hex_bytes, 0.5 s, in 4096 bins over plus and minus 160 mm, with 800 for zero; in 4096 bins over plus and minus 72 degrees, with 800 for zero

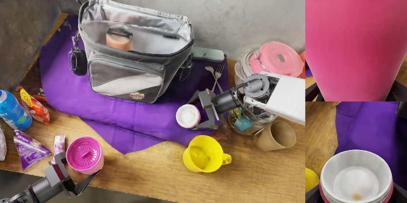R 220 552 234, -66 73 -15, -22 0 98, 75. L -84 590 90, 79 12 60, 60 1 -80, 71. Camera 643, 15 88 45, 99 -16 0

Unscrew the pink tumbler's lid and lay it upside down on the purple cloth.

7BE8168478097F07EEA1A800800800800800800A8E
